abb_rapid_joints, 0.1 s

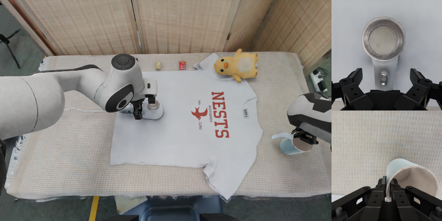R joints -8 7 -26 -141 3 146 8, 392 -517 106, -4 -1 -100, -100 -1 4, 5. L joints 31 30 -45 -124 35 141 7, 539 111 69, 0 0 -100, -100 -1 0, 85. Camera 185 -22 842, 40 2 -92, -1 -100 -3
T_ROB_R: MoveAbsJ [-7.6,7.3,-26.1,-140.9,3.2,145.6,8.3], vmax, fine, tool0;
T_ROB_R: g_MoveTo 5.0;
T_ROB_L: MoveAbsJ [30.9,29.9,-45.3,-124.3,34.6,141.2,6.7], vmax, fine, tool0;
T_ROB_L: g_MoveTo 84.6;

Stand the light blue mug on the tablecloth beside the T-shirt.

T_ROB_R: MoveAbsJ [-7.7,11.0,-25.4,-139.4,5.0,147.6,6.5], vmax, fine, tool0;
T_ROB_R: g_MoveTo 0.2;
